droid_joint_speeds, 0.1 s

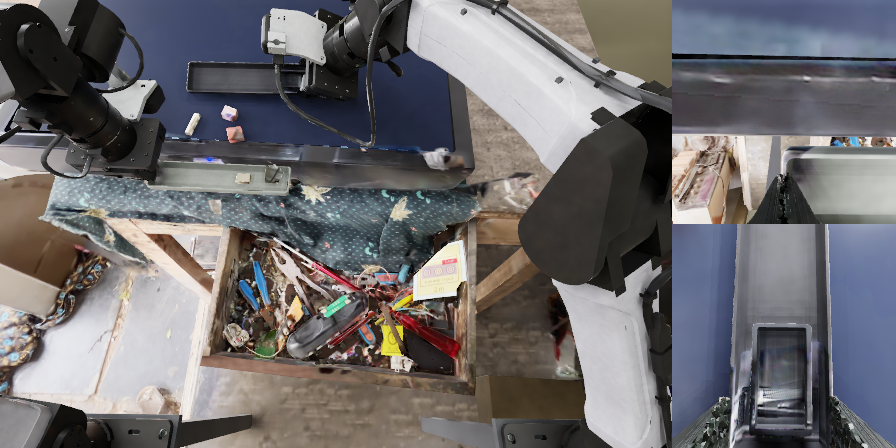R joints 31 138 133 -48 -16 -58, 493 50 142, 35 54 -77, 92 -3 39, 47. L joints -7 99 78 -60 0 -5, 347 268 106, 16 -1 -99, -5 -100 1, 1. Camera 53 2 552, 43 0 -90, 1 -100 0

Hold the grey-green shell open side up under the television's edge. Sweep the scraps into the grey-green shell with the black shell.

[0.05, -0.11, -0.16, -0.08, 0.08, 0.05, 0.97, 0.01, 0.00, 0.00, -0.01, 0.00, 0.01, 1.00]
